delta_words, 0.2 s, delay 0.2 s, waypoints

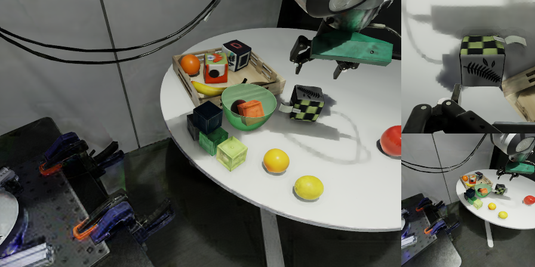R 296 352 559, 7 96 29, -97 0 23, 88. Camera 511, 0 71 70, 100 -1 0

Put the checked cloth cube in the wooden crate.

R right 14 down 13 away 4 tipnear 2 ccw 2 open 1
